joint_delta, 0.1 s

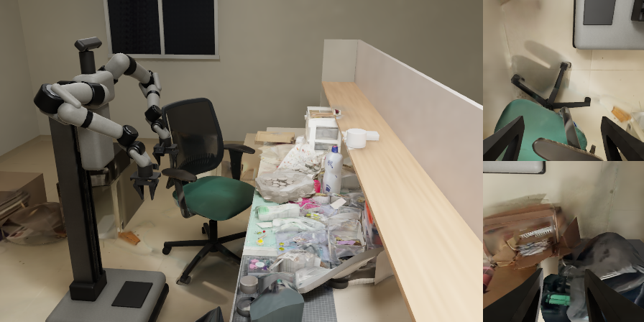R joints -2 102 -21 -143 0 33 -52, 354 -310 156, 0 0 -100, 100 0 0, 35. L joints -40 61 -82 -136 -12 66 -43, 302 140 123, 0 0 -100, -100 0 0, 67. Torso joints 684. Base. Camera 880 -1779 856, -10 93 -34, 99 11 0

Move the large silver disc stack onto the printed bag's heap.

R500500500500500500500499 L500500500500500500500501 B510500500
